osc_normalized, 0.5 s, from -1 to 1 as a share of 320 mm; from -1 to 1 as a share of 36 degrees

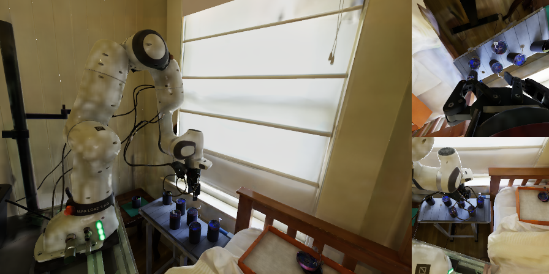R 413 32 65, 1 -2 -100, 22 97 -1, 75. Camera -13 -613 556, 59 78 -22, 81 -58 7

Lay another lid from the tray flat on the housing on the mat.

[0.119, -0.424, 0.074, -0.016, 0.002, -0.229, -0.70]
